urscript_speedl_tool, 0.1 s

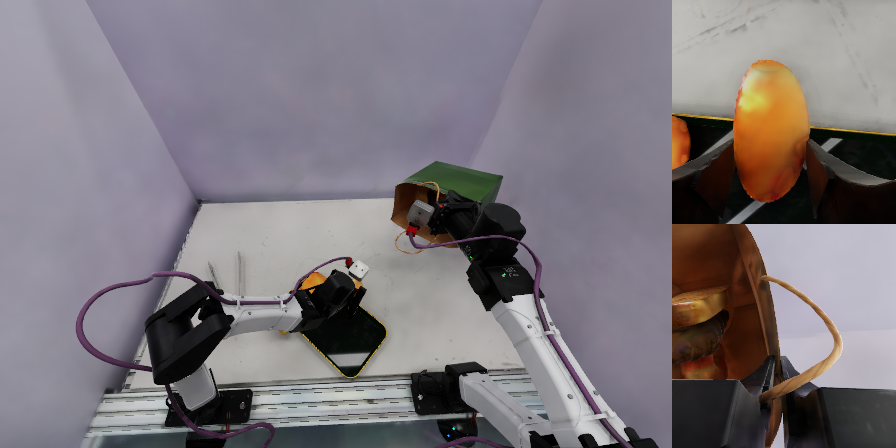R 270 436 464, -24 8 97, 15 -98 12, 8. L 33 757 354, 45 64 63, 81 2 -59, 58. Camera 819, 0 76 65, 100 0 0

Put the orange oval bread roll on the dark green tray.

speedl(in_tool([0.000, 0.000, 0.000, 0.00, 0.00, 0.00]), a=5) # right
rq_move(255) # right
speedl(in_tool([-0.044, -0.004, 0.020, 0.07, 0.02, -0.06]), a=5) # left
rq_move(107) # left
